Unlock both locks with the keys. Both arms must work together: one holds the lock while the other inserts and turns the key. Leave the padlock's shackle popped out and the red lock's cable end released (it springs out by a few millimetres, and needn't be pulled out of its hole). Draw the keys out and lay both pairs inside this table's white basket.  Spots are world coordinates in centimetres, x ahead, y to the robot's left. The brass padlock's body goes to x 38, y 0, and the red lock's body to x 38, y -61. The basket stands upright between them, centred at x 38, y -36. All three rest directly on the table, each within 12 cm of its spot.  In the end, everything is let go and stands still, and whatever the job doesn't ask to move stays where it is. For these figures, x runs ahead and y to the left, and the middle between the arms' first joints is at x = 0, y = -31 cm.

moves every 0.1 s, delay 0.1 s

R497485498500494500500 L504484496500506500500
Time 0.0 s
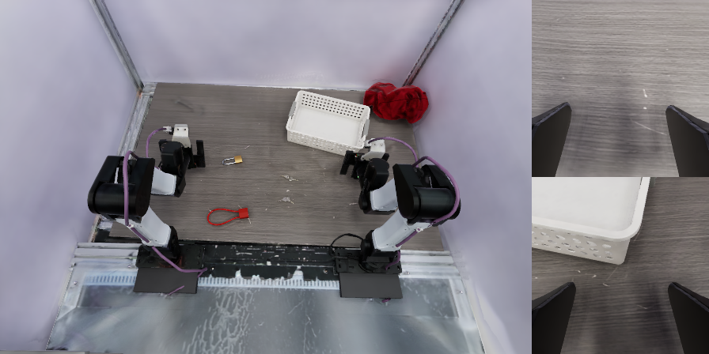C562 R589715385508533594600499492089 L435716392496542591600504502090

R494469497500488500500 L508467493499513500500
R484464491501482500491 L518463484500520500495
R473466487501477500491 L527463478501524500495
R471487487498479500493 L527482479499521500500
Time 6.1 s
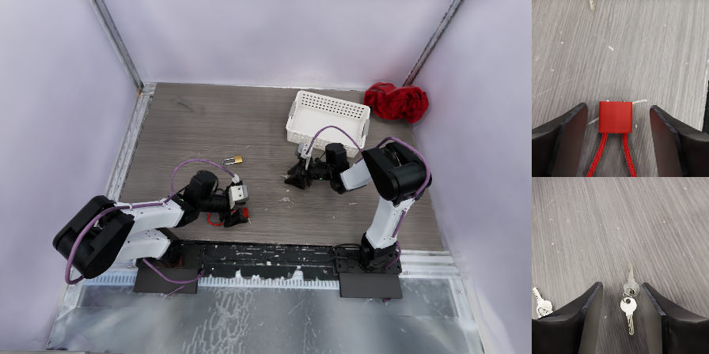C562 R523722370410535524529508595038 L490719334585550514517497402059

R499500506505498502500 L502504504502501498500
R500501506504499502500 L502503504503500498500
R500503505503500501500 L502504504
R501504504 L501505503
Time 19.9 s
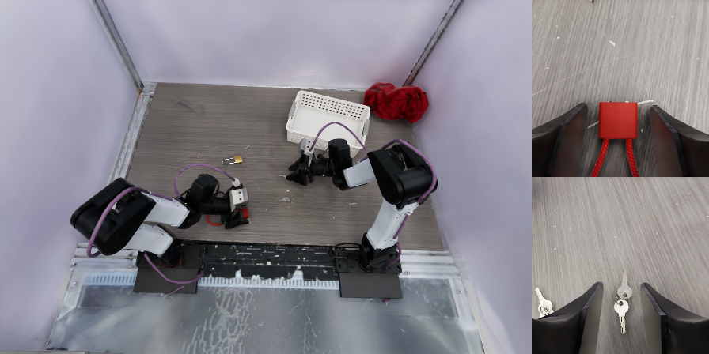C562 R523716372408532524526504596037 L490724334586549514517499401059

R501502500
R501503500
R501503500
R501503500
R501503499
R501503499
R501503499
R501503500
R500509499
R500514499
R500518499
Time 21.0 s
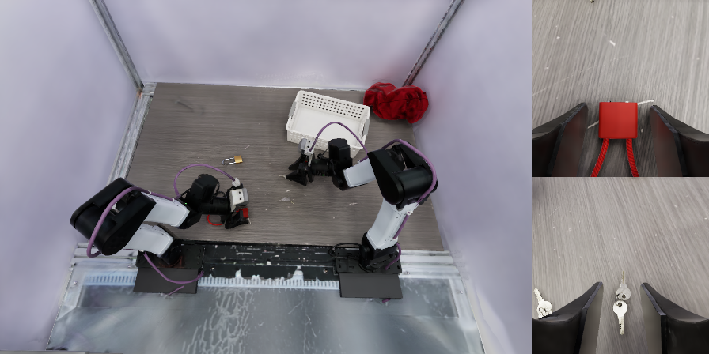C562 R523716372408532524526504596037 L490724334586549514517499401059

R501520499
R501514499
R501511498
R501510498
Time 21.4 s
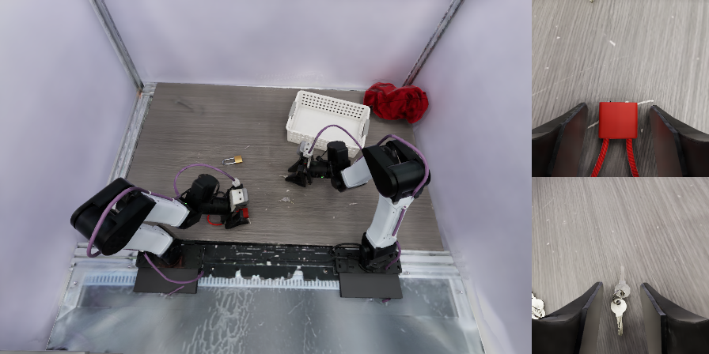C562 R523720372408532523526505596037 L490724334586549514517499401059

R501512497
R502515496
R502515496
R502514495
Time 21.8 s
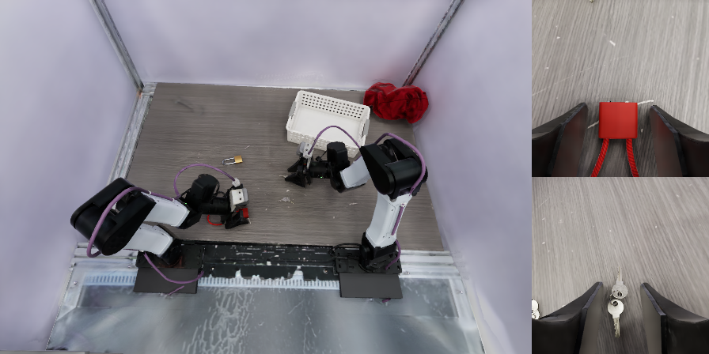C562 R523722373408532524526503596037 L490724334586549514517499401059

R502511495
R502509495
R502508495
R502509494
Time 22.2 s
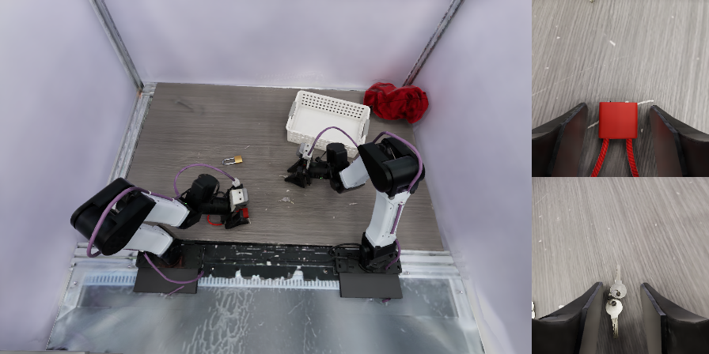C562 R523723373408531524526503596037 L490724334586549514517499401059

R503509494
R502508494
R502507495497501499500
R502507496497501498500
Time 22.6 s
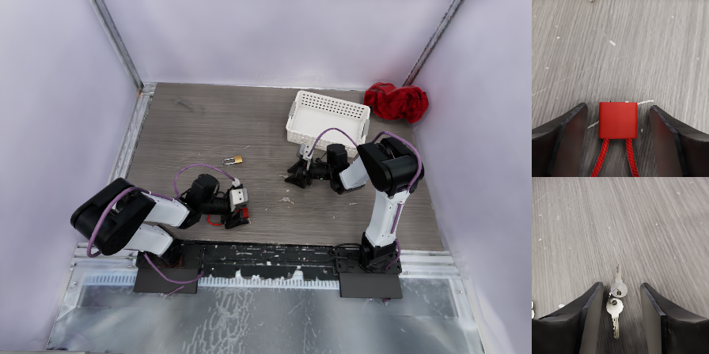C562 R523723373408531524526502596037 L490724334586549514517499401059

R502507496496501498500
R502507496496501498500
R502507496496501498500
R502507496496501498500
R502506496496501498500
R502506496496501498500
R501506496496501499500
R501506496496500499500
R501505496497500499500
R501505496497500499500
R501504497
R501504497
R501504497
R501504497
R501504497
R501504497
R501504497
R501504497
R501504497
R501504497
R501504497498500499494 L500500500500500500494
R501504497497500499494 L500500500500500500494
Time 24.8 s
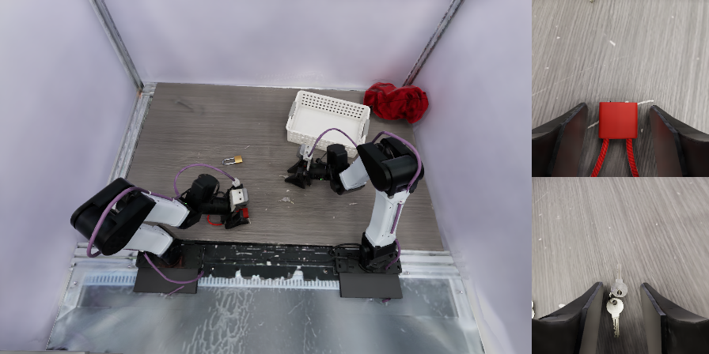C562 R523723373408531525526501596037 L490724334586549514517499401058

R501504497497500499488 L500500500500500500488
R501504496497500499488 L500500500500500500488
R501504495497500499488 L500500500500500500488
R500504494496499500488 L500500500500500500488
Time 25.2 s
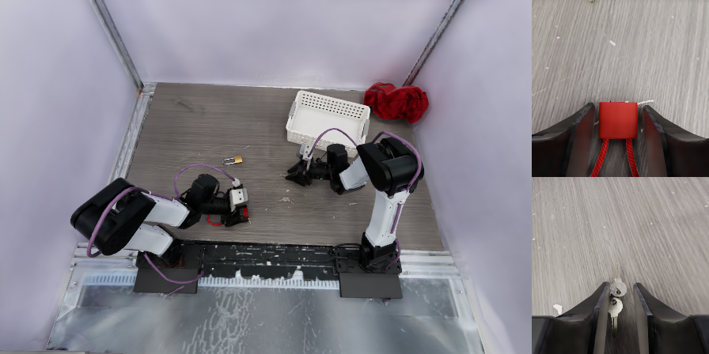C562 R523723374409531527528499596023 L490724334586549514517499401043

R500504493496499500488 L500500500500500500488
R500504492495498500490 L500500500500500500488
R500504492495498500492 L500500500500500500488
R500504492495498500495 L500500500500500500494
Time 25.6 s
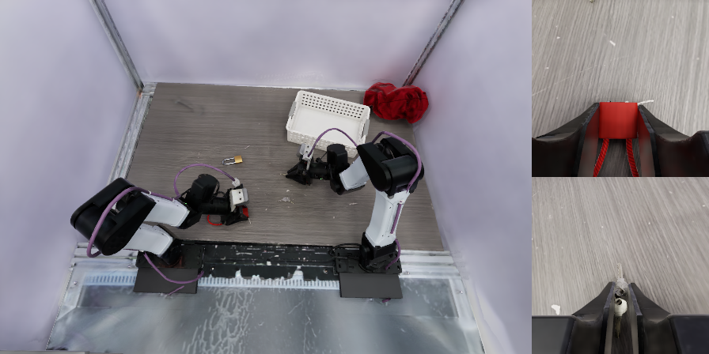C562 R524723374409531527528499596014 L490724334586549514517499401034

R500504492495498500495 L500500500500500500494
R500504492495498500504 L500500500500500500494
R500504492495498500500 L500500500500500500504
R500504492495498500500
R500504492495498500500
R499504492495498500500
R499504492495498500500
R499504492495498500500
R500504492495498500500
R500504492495498500500
R499504492495498500500
R499504492495498500500
R500504492495498500500
R500504492495498500500
R499486490499496499500 L500485502500503499500
R498469487502494498500 L501470504500505499500
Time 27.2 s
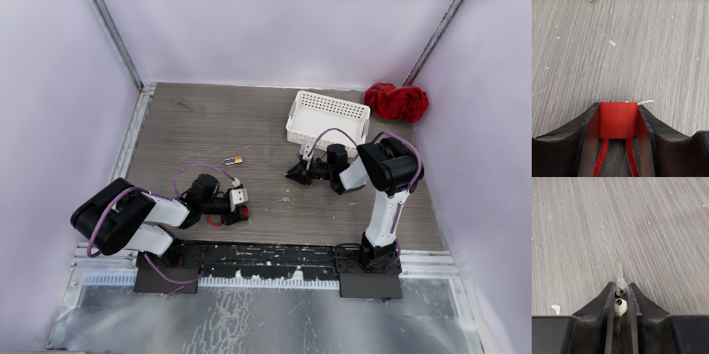C562 R524723374409531527528499596014 L490724334586549514517499401034

R495462475506492498500 L505465512500508498500
R490457470513490499500 L509468518500510498500
R486456479520490502500 L507486512497511500500
R482456484524490504500 L506498509495511501500
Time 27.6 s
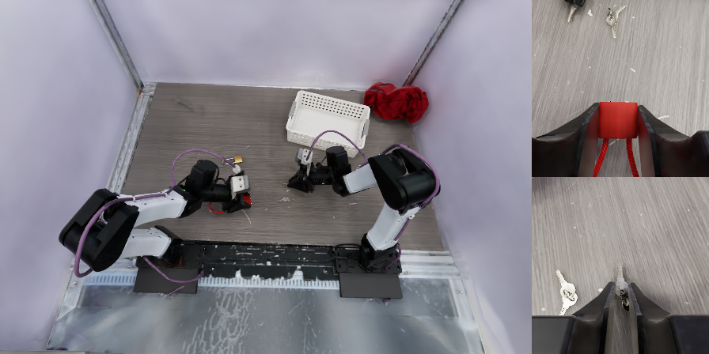C562 R524721362411540519523506597014 L493712342588546513514503401034

R481457489526491506500 L506498508496511500500
R481457490526492506500 L508494512498510498500
R482457499525494508500 L507492509500509497500
R478457509524495509500 L507492507500508497500
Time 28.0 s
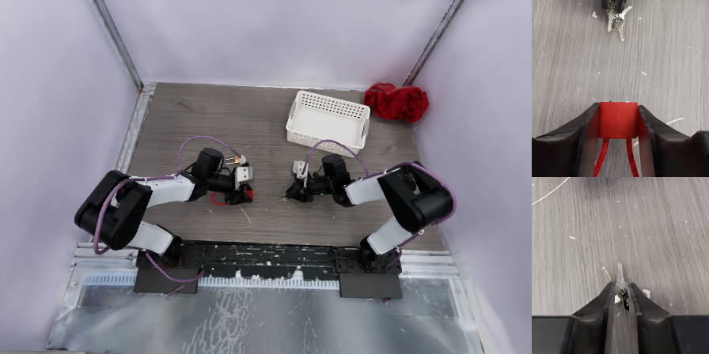C562 R521718351411543514515499599014 L495713347587548506507499400034

R475460514523496510500 L507494505500507497500
R473462515522495510500 L507494506499507497500
R473460517522495511500 L506494506499506497500
R476459520521496512500 L505494503499505497500
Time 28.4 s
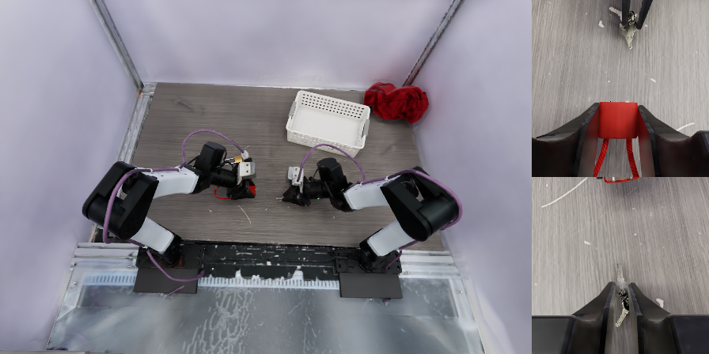C562 R519718348412545513512495599014 L496712350588547503504499400034

R475458523521497513500 L505494501499504498500
R473458524520497513500 L506495499499504498500
R471457524520497514500 L507495500499504498500
R470455525519498514500 L508495500499504498500
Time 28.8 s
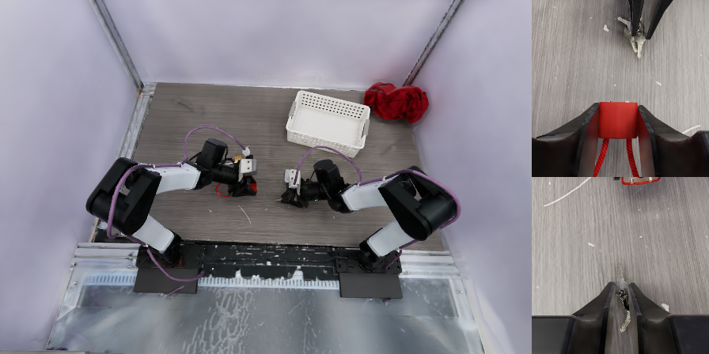C562 R517719346412547512510493599014 L497711352588547501502499400034

R471452527520498515500 L507495500499503498500
R472450528519498516500 L505496498499503498500
R474450528519498516500 L504496496499503498500
R475451528518498516500 L504496496499503498500
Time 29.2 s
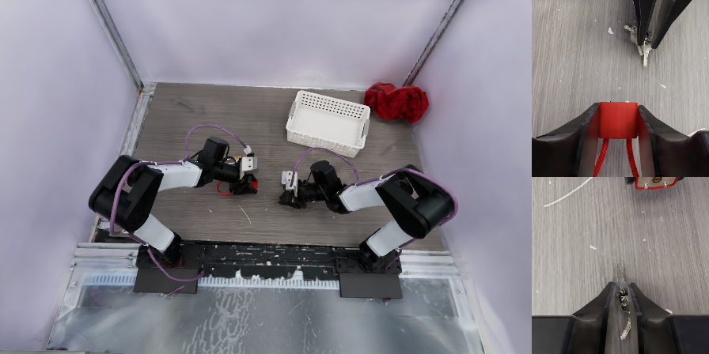C562 R516720346413548513510492599014 L498711353588547502502499400034

R476451527518498516500 L504496496499503498500
R475451526518498516500 L504496496499503498500
R477454524517498515500 L504496496499503498500
R483462517514498513500 L503497496499502498500
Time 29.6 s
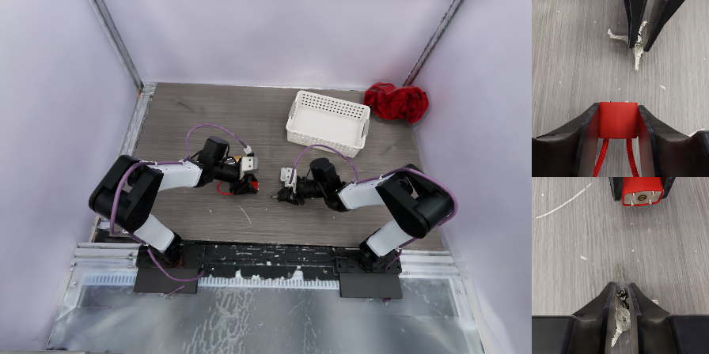C562 R513716350412544515511487599014 L499711353588547501501499400034

R488470511511498511500 L502499497
R491477507509498509500
R493482506507498507500
R496488504505499504500
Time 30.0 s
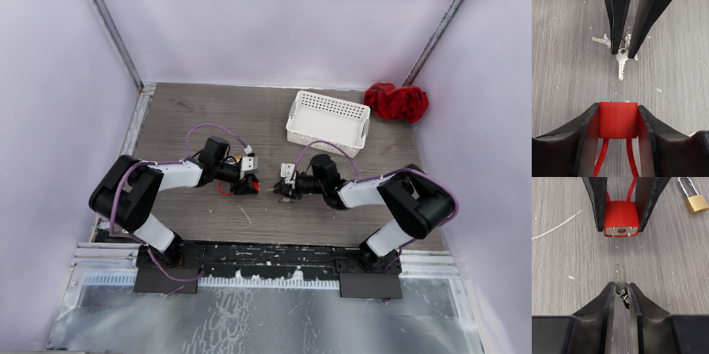C562 R510710352408536517510481598014 L499710352589545499500498400034

R498493503503500502500
R500497503
R501499502
R501502501
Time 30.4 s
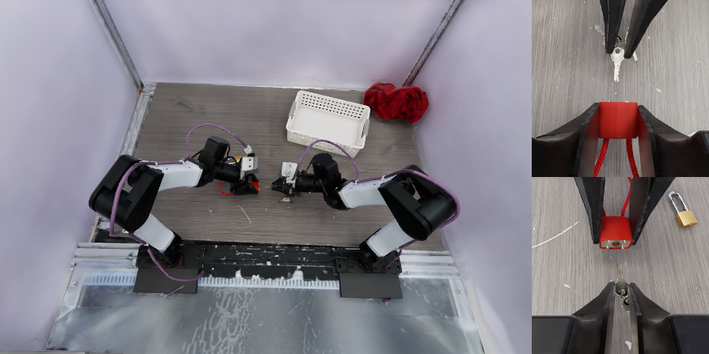C562 R509707353407533517510477597014 L499710352589545499500498400034

R501502501
R501502501
R501502501
R501502501
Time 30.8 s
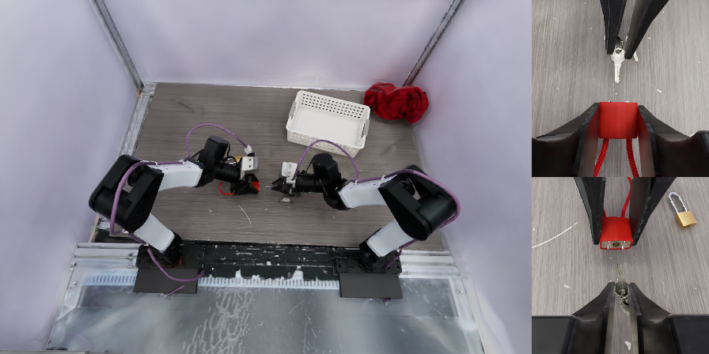C562 R509707353407533517510477597014 L499710352589545499500499400034

R501502500
R501503500 L499501499
R501503500 L499501499
R502503500 L499501499
R499502500
R496501499
R494500499
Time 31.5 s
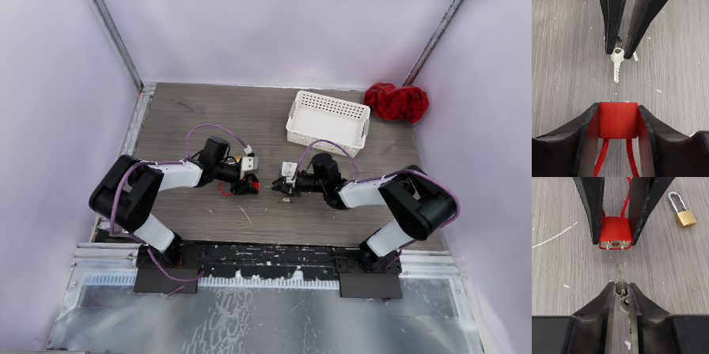C562 R509707353407533518510477597014 L499710352589545499500498400034

R492500498
R491501497
R492502497
R494503498
